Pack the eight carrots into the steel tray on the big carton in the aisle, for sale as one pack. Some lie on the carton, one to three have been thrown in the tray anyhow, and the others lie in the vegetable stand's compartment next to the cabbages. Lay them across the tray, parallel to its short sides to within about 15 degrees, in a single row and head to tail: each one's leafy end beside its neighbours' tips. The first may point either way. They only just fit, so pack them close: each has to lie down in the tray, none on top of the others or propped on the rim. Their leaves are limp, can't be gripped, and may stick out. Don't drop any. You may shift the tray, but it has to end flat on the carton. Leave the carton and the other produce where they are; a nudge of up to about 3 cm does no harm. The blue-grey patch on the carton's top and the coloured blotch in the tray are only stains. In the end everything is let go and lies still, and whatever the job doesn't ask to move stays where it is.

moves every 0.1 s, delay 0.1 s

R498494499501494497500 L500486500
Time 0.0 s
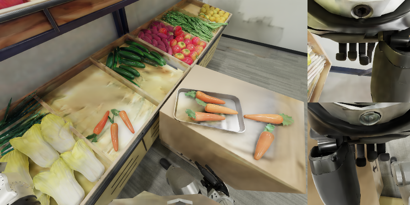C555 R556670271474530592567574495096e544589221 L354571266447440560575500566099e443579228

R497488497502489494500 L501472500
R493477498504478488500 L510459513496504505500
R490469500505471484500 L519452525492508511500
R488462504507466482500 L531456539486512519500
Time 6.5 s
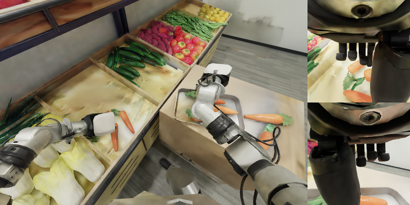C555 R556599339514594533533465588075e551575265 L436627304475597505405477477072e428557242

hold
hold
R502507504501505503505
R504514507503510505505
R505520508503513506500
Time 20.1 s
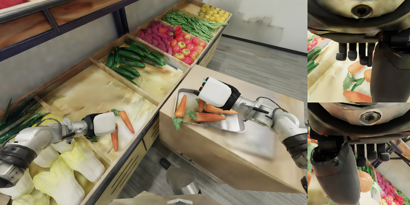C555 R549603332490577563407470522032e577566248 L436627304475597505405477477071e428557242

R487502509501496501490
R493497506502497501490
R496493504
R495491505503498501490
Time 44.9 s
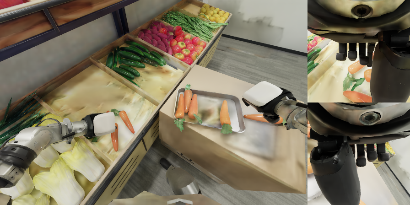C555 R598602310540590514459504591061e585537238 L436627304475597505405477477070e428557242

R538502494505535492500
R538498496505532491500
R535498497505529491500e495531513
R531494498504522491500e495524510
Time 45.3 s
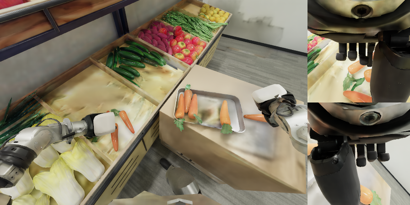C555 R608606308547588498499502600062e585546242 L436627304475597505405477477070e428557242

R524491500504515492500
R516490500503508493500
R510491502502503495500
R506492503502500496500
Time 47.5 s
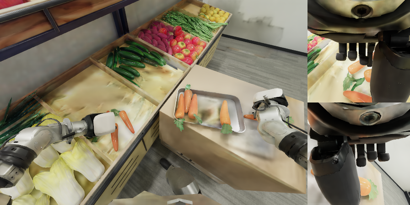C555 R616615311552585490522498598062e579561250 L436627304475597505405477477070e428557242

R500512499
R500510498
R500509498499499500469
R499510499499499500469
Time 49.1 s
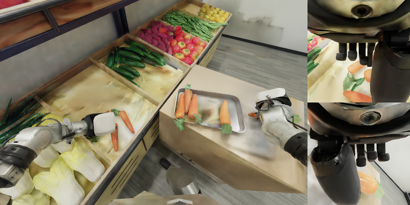C555 R616611310553584491519499598031e581558248 L436627304475597505405477477070e428557242

R455483512504471507490
R452489514505468508490
R448490517506465509490
R452488517507466508490
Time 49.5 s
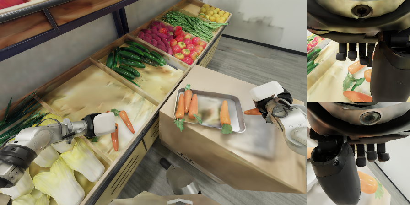C555 R604605312547588510486496599031e585548241 L436627304475597505405477477070e428557242

R449492517506465509490
R449494516506466509490
R451494515506466509490
R456496512505467507490
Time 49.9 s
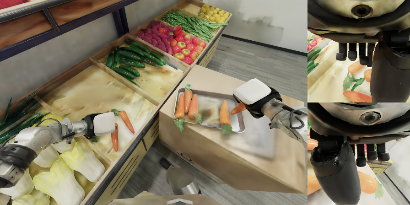C555 R586603317529590532448487584031e586544239 L436627304475597505405477477070e428557242

R457495513506466507490
R456500511505466507490
R457500511505467507490
R463503508503471506490
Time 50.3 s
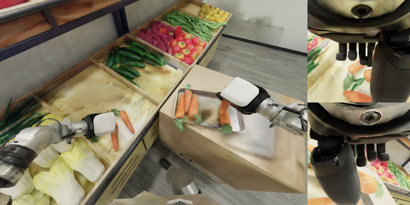C555 R570602322505589546420476554031e585547243 L436627304475597505405477477070e428557242

R469503507503474506490
R479502505502481505490
R486501503502487504490
R494500501501495502490
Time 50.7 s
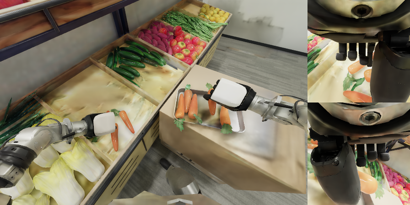C555 R559604325485587546408470527031e581553251 L436627304475597505405477477070e428557242

R496496503502498502490
R497494503
R497493504501500503490
R496492504502500503490
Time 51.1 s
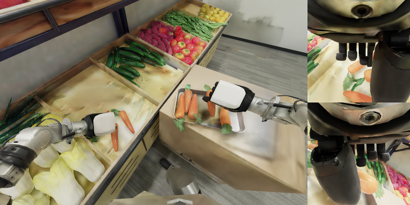C555 R559606324484588545407471524031e580553253 L436627304475597505405477477070e428557242

R497493504502501503490
R496494503502501503490
R498495503
R499497502
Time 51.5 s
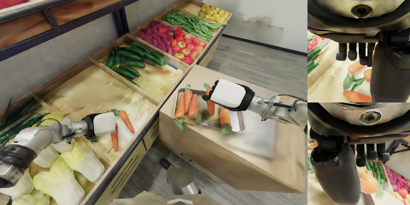C555 R558604325482587547408469523031e580553253 L436627304475597505405477477070e428557242

hold
hold
hold
hold
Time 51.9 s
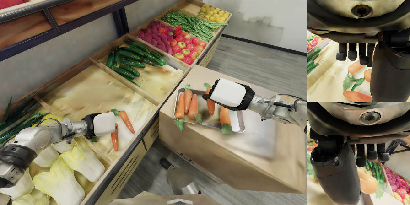C555 R558604325482586547408468524031e580554253 L436627304475597505405477477070e428557242

hold
R497508502503499499490
R495516505506499498490
R496523507507499498490
R497528505505500497490
R501525502503500497490
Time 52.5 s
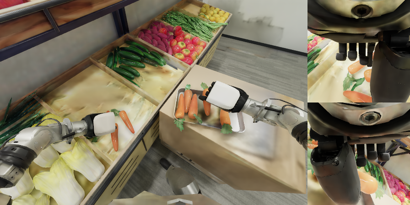C555 R555608327482583552408466522031e578558254 L436627304475597505405477477070e428557242

R502522500501500497490
R502516498
R499511498
R498505499
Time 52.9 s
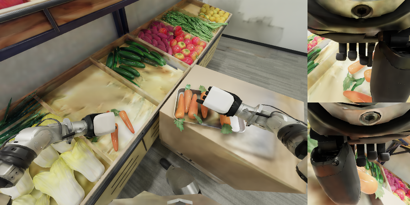C555 R555614328483582554408467522031e575562256 L436627304475597505405477477070e428557242

R497505498
R499504497499498499514
R500502497500498499514
R503500497500498499521
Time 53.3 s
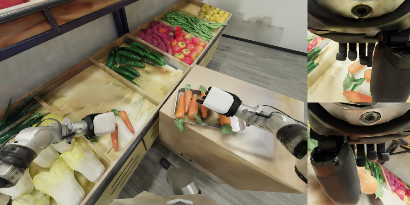C555 R556615328484582554408467522032e575562256 L436627304475597505405477477070e428557242

R504497496499498499515
R504492496499499498509
R501487497
R500479497
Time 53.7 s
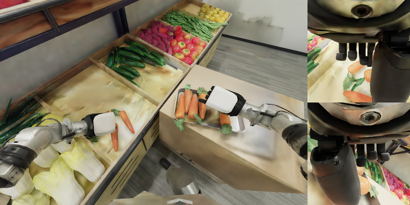C555 R558612328485582554408469522045e577560255 L436627304475597505405477477070e428557242

R500477495498500499500
R519478486494503493518
R534483477490505487518
R542494473488507485514
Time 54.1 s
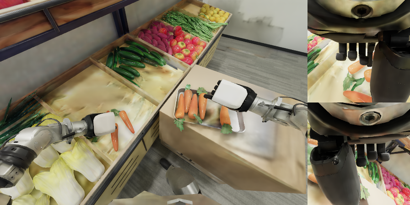C555 R564604325492585552406476525055e581552251 L436627304475597505405477477070e428557242

R543501475488507484509
R531508480490505489506
R525509485492504491500
R514508491496502494500
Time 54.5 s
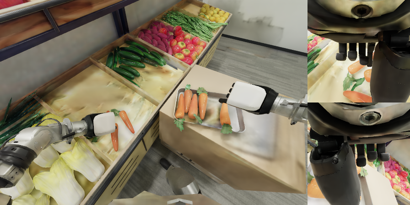C555 R577602317509591541406494534063e584544246 L436627304475597505405477477070e428557242

R509506494497501496500
R505503497
R504503497
R504503498
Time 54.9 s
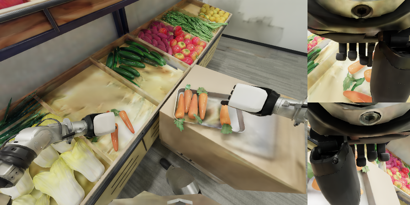C555 R579603316512591539406497535063e584544245 L436627304475597505405477477070e428557242

R504503499
R504503498
R502501499
hold
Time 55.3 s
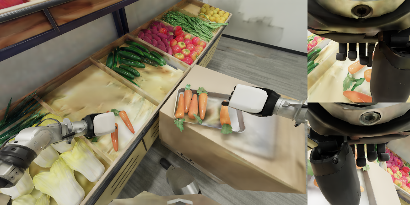C555 R580604316514591538407499536064e584544245 L436627304475597505405477477070e428557242

hold
R495507499500496500500
R490514498500492500500
R490520498501492500500
R492521499501493499500
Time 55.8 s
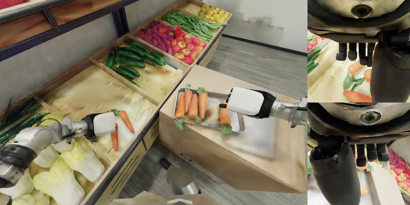C555 R578607315511592538405499530064e584546246 L436627304475597505405477477070e428557242

R496520500501496500500
R500521499
R501518499
R502516499
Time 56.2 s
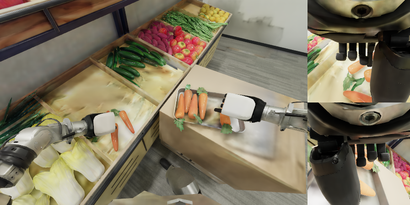C555 R576614315509591540403498526064e583550248 L436627304475597505405477477070e428557242

R502512498
R500510498
R500508497499500500468
R500508498499500500468
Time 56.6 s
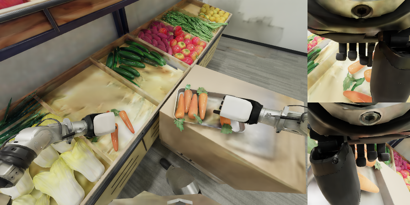C555 R576617316510591540404499526058e582553249 L436627304475597505405477477070e428557242

R499506497499500500488
R500505498
R499503498500500500464
R499503498500500500464
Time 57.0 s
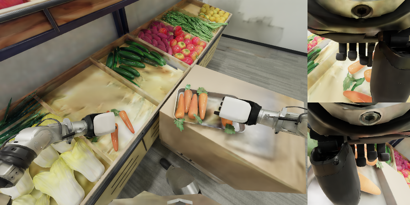C555 R576619315510591540404499527033e582554250 L436627304475597505405477477070e428557242

R499502499500499500473
R499501499500499500474
R499501499500499500474
R499489499
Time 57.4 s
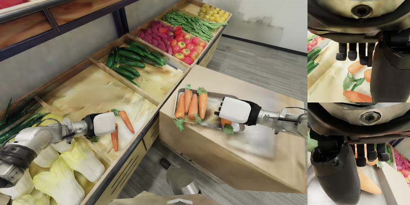C555 R576619315510591540404499526030e582553249 L436627304475597505405477477070e428557242

R499478499
R494465500501500504490
R489455504504500508490
R480465506507500516490
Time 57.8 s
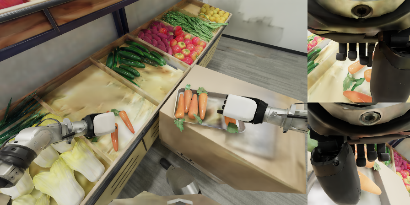C555 R577612314510591540403499526030e583549247 L436627304475597505405477477070e428557242

R473478507510499523490
R472488509511500525490
R479492510511501523490
R486494509509501517490
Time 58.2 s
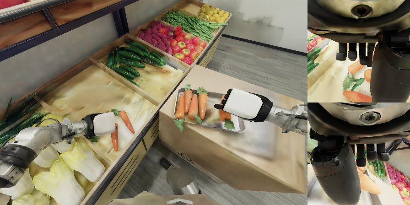C555 R568606315487587547406474524030e584550246 L436627304475597505405477477070e428557242

R492496507508501513490
R498496504505501507490
R500496503503502503490
R501496502
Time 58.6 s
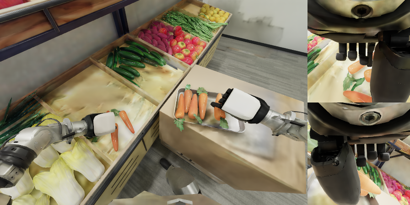C555 R564606317476581553411460521030e582555248 L436627304475597505405477477070e428557242

R500496502
R500496502
R500497502
R500498502
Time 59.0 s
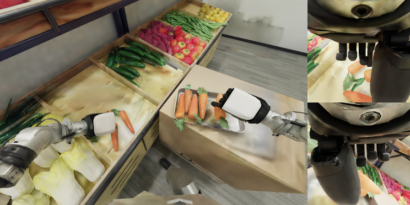C555 R564605317476581554411459522030e582555247 L436627304475597505405477477070e428557242

R501499501
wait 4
L505506503500500501500
L510511506500500502500
L513516509500501504506
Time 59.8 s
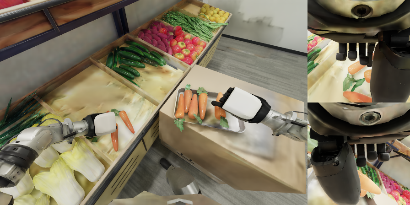C555 R564605318476580555412459522030e582555247 L438628305475597505405477477070e428558243

L513519509499501504506
L511521507500501503500e507506514
L504521505500500503500e506503513
L502521500
